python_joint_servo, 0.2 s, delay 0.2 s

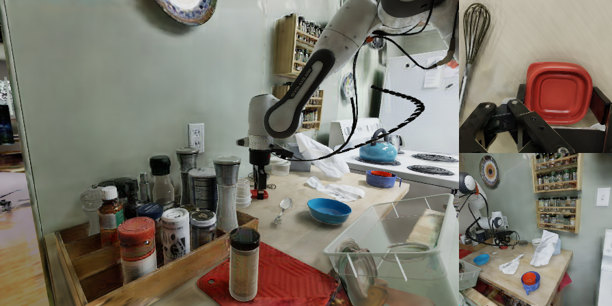R joints 15 30 5 -119 -6 149 -27, 552 197 9, 0 -1 -100, -77 64 0, 69. Camera 54 784 307, 73 -65 -19, -66 -75 1
arm.servo_j([0.254, 0.516, 0.088, -2.071, -0.100, 2.597, -0.477])
arm.gripper.move(0.069)

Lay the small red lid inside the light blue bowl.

arm.servo_j([0.246, 0.268, 0.117, -2.237, -0.068, 2.514, -0.478])
arm.gripper.move(0.029)
